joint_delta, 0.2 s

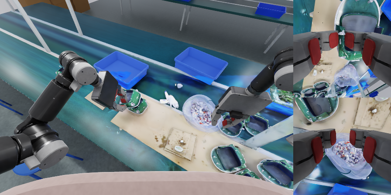R joints -48 64 -136 111 53 -117 73, 378 -397 189, 1 1 -100, 27 96 1, 39. L joints -129 -112 124 -77 -11 99 -124, 516 122 172, 22 -28 -93, 95 -17 28, 14. Torso joints 130. Base. Camera 77 1 809, 61 -2 -79, -1 -100 1

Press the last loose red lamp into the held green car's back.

R496533517437454528473499 L500500500500500500500499 B500500500
